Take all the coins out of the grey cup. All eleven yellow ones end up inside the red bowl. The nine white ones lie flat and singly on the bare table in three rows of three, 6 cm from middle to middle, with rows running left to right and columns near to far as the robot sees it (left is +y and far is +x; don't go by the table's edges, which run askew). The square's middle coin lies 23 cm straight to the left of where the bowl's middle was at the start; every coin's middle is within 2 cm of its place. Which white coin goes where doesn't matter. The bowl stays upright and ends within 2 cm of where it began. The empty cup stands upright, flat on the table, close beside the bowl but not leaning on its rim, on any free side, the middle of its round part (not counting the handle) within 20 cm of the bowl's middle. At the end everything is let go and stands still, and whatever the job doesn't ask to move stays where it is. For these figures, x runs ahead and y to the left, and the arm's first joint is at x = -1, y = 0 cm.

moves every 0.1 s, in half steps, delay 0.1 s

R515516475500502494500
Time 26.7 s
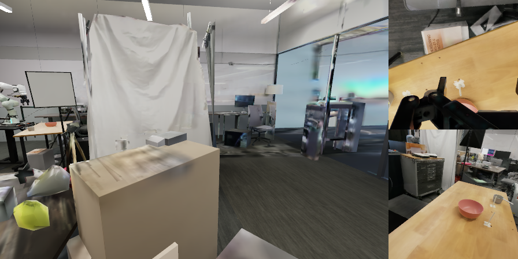C512 R000561999507600497494503600083e000489999

R530534447500504492500
R552560407500506486500
R565578377500506483500
R573590362500506480500
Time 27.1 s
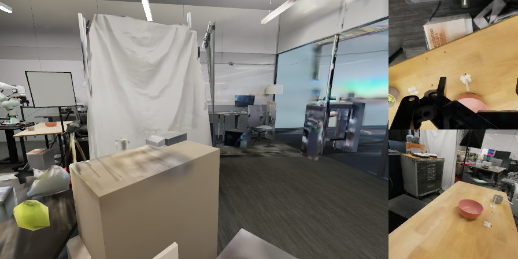C512 R000565999513599498498503600083e000487999

R576596356499506482500
R577596355498506480500
R580596355498506480500
R582596351496504482500
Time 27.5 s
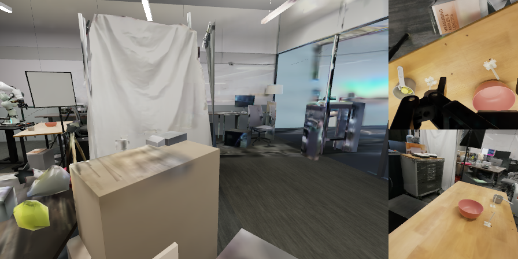C512 R000578999525597498504501600083e000479999

R583598349498504483500
R590596348498506483500
R596594348498506483500
R578592373497504491500
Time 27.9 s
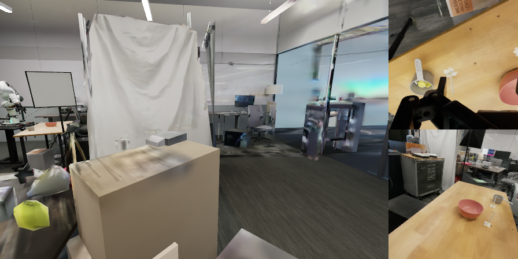C512 R000593999537593499508498600083e000473999

R565570394494502494500e697504504
R562534411486502491500
R553514411483502494500e673516586
R562518411483500488500
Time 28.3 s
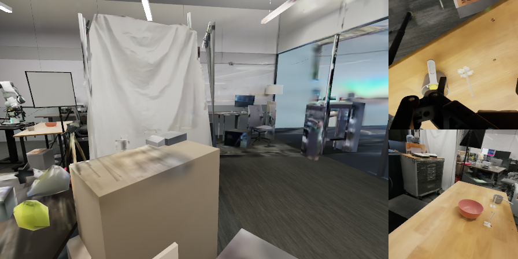C512 R000604992541591500512495599083e000473999

R573546400486500488500
R586578390489500488500
R582602403490500493500
R576612423493498498500
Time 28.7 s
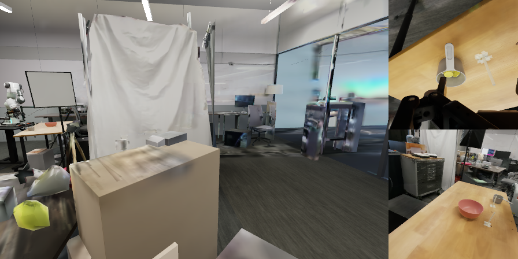C512 R000607979549587493518498598083e000478999

R500500500500500500500
R500500500500500500500
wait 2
R514520492500498500500
R529542487500496497500
R546568479500492497495
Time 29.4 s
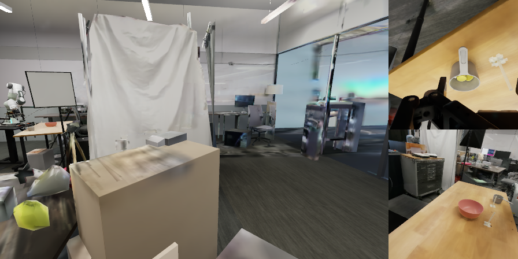C512 R000610976547588489522501598083e000481999

R560596476501486499495
R574626474503478497492
R591652468504476496500
R606674463504474496492e678654472
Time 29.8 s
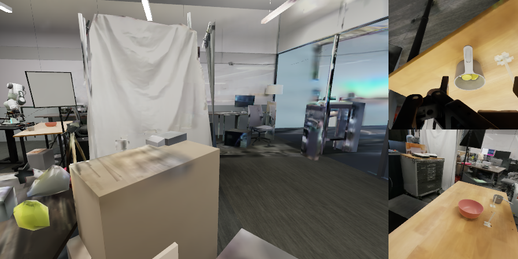C512 R000610975546587486524503597077e000481999

R621698459506472494500e693676465
R634714458507474493491e705692463
R644732457507474493495e715708459
R645730458510474493482e715708459
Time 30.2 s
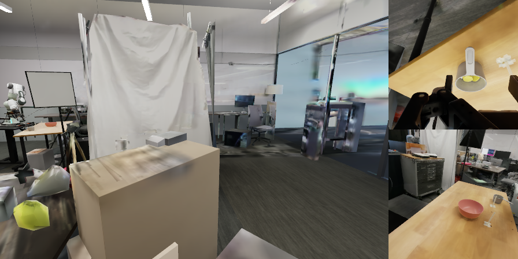C512 R000611974545588484524505597067e000482999

R645730461512474492487e713706460
R647728463514474492489e710706460
R647726465516474490500e710704460
R647726465516474490500e709704461
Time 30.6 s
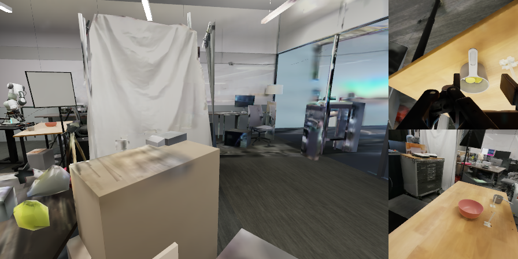C512 R000611974545588482524508597052e000482999

R647726465516474490500e709704461
R648726467516474490500e709704461
R648726467516474490500e709704461
R648726467517474489500e709704461
R648724467517474489500e709704461
R648724467517474489500e709704461
R648724467517474489486e709704461
R648724467517474489486e709704461
R648724467517474489474e709704461
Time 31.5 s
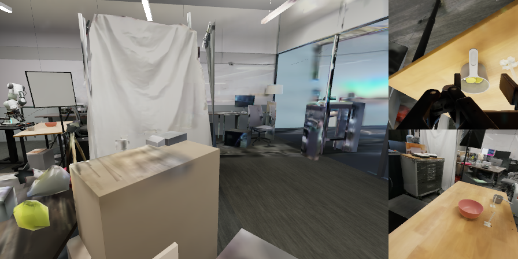C512 R000611974544588482524508597045e000482999

R648724467517474489484e709704461
R648724467517474489462e709704461
R648724467517474489470e709702461
R648724467517474489478e709704461
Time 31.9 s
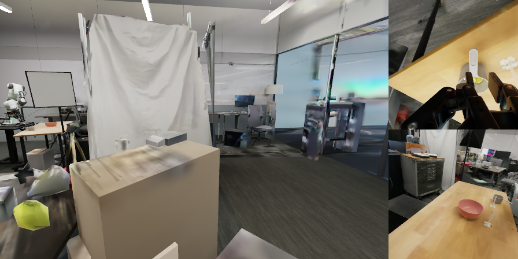C512 R000611974544588482524508597017e000482999

R648724467517474489488e709704461
R648724467517474489500e709704461
R648724467517474489500e709702461
R648698467517474489500e696684465
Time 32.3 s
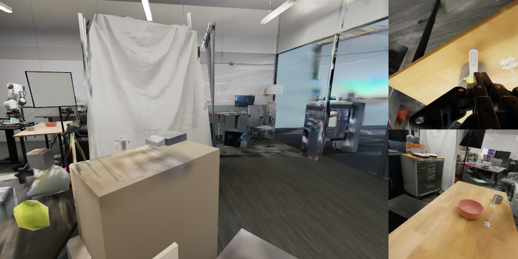C512 R000611974544588482524508597000e000482999

R648670467517474489500e682666468
R649630471517474489500e662640476
R651588475517474489500e639614481
R653548478517474489500e616588486
R653506484516472490500e591566491
R652482485513470490500e575552495
R652460485509470492500
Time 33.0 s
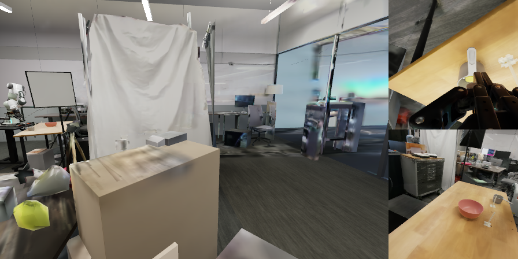C512 R000611974545588484526504597000e000482999

R500500500500500500500
R500500500
R483510500
R486506500
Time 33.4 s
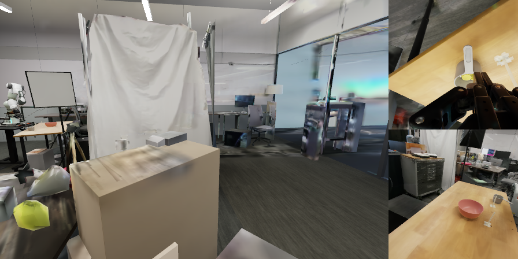C512 R000610975545588486524503597000e000481999

R493500498
R497496497
R499496496
R499496496
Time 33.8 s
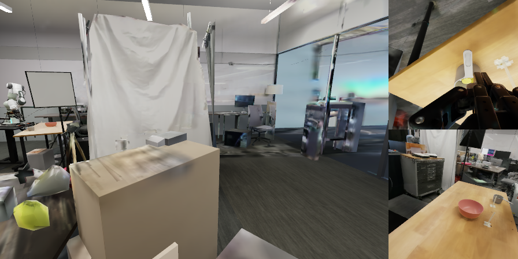C512 R000611975545588486525503597000e000481999

R497496497
hold
hold
hold
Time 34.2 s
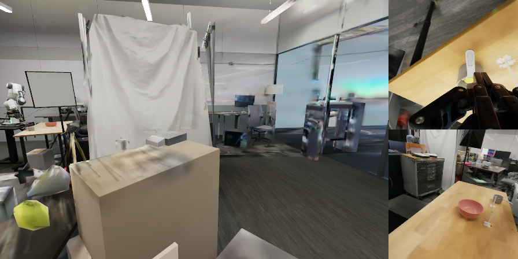C512 R000611974545588485527503596000e000481999

R501498504
R501498504
hold
hold
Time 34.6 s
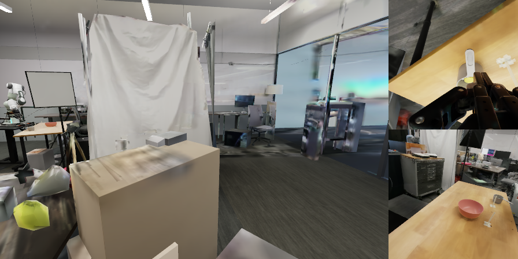C512 R000611975545588485527503596000e000481999

hold
hold
hold
hold
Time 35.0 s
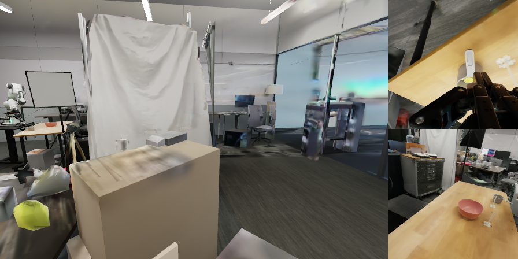C512 R000611975545588485526503596000e000481999

hold
R520502509501496501516
R541508517501496501516
R560512523503494503532
R576520525503494503523
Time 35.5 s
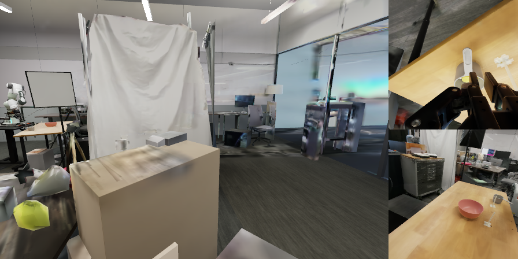C512 R000610976545588485525503597015e000481999

R580534515503494506533
R579548505504496507524
R568566485505496509525
R557576467505496509517
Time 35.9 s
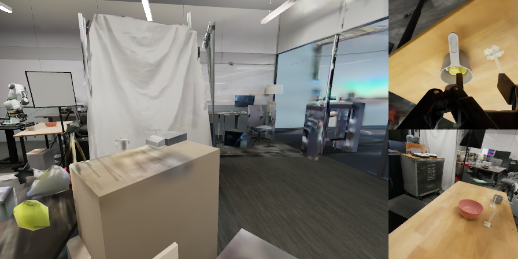C512 R000611981546588488519503598049e000484999

R538568464505500509508
R527566458505500509505
R521560461506498506505
R521556464506498506500
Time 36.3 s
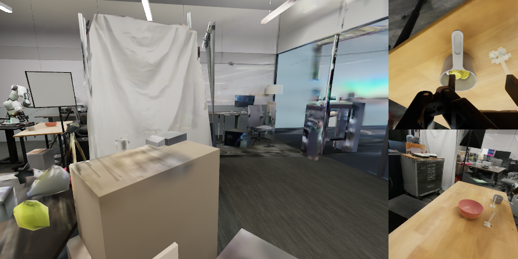C512 R000618977544589490516503599065e000491999

R516552468504498504500
R513548473504498504500
R513546479506498503500
R513544482506498503500
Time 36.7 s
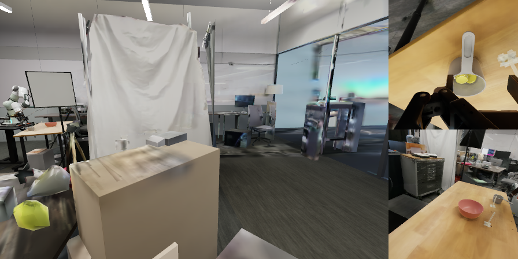C512 R000622973543590491515503599067e000495999

R512542483506498503500
R509542483506496503500e525530474
R509542483506496503500e523530472
R507538487506498503500
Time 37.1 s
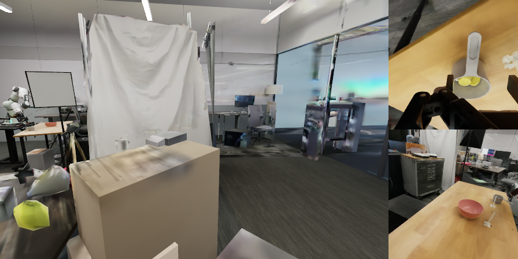C512 R000624971543590491515502599067e000497999

R504534490
R504530496
R504528499
R503528500506498503500
